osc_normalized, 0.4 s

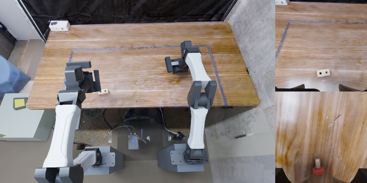R 545 -282 42, 24 13 -96, 96 14 26, 44. L 341 250 218, 75 0 -67, 1 -100 2, 73. Camera -20 22 892, 43 -1 -90, -3 -100 -1

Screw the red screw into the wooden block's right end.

[-0.001, -0.002, -0.064, 0.003, -0.003, -0.001, -0.18, 0.000, 0.000, 0.000, 0.000, 0.000, 0.000, -0.97]
